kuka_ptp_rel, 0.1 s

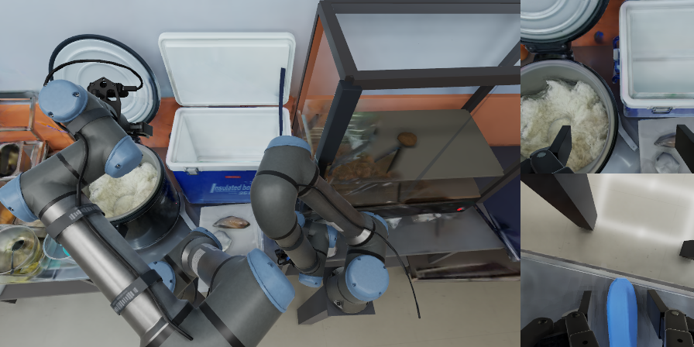R joints -21 -138 -158 20 98 231, 167 -137 18, -16 -5 -99, -29 96 0, 50. L joints -45 -52 -110 -84 71 41, 368 371 619, 49 3 -87, 0 -100 -4, 88. Camera -164 24 1234, 54 -3 -84, -3 -100 2

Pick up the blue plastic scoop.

R: PTP_REL {A1 0.13, A2 0.11, A3 0.09, A4 -0.17, A5 0.01, A6 0.14}
R: GRIP(9.8)
